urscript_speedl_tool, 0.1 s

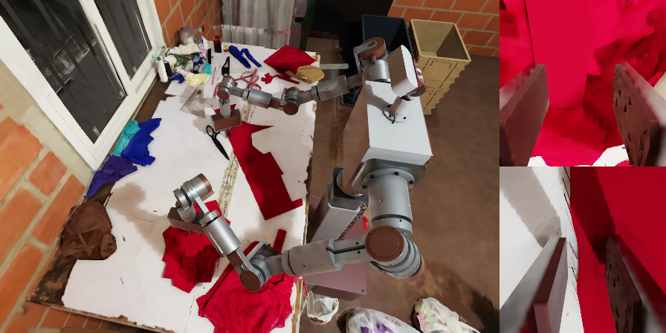R -121 1167 987, 1 100 1, 95 -1 32, 18. L -212 1044 378, 0 100 0, 98 0 -22, 30. Camera 1183, 0 83 55, 100 0 0

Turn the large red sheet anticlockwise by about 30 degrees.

speedl(in_tool([0.004, -0.003, -0.043, 0.05, 0.02, 0.00]), a=5) # right
rq_move(180) # right
speedl(in_tool([0.000, 0.000, 0.000, 0.00, 0.00, 0.00]), a=5) # left
rq_move(163) # left
